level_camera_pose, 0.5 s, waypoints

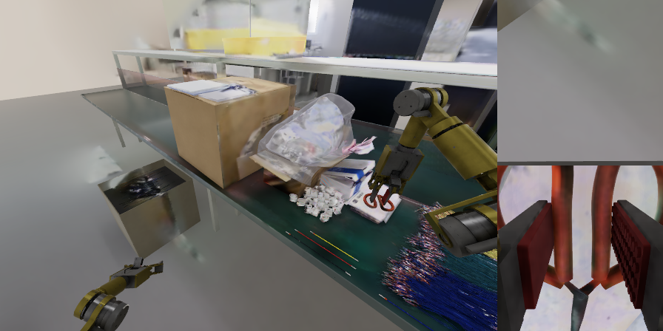R 453 483 547, -4 100 4, -96 -5 27, 29. L -427 807 515, -1 67 74, 100 -1 3, 83. Base. Camera 533, -1 53 85, 100 1 0
R613621387496600504404495527029 L393702379499567574600499503083 B500500500

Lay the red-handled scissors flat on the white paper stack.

R613622387495600504404494526040
